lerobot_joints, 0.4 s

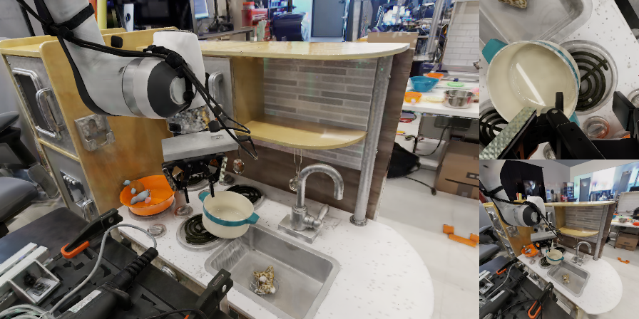R joints 9 38 2 -123 -6 162 -40, 535 111 125, 0 0 -100, -82 57 0, 53. Camera 182 -316 502, 67 57 -47, 62 -78 -6
{"j1.pos": 9.0, "j2.pos": 38.5, "j3.pos": 2.0, "j4.pos": -123.2, "j5.pos": -5.8, "j6.pos": 161.5, "j7.pos": -39.8, "grip.pos": 61}

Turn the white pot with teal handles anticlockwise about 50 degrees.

{"j1.pos": 9.6, "j2.pos": 46.3, "j3.pos": 1.3, "j4.pos": -118.2, "j5.pos": -6.0, "j6.pos": 164.5, "j7.pos": -39.4, "grip.pos": 61}
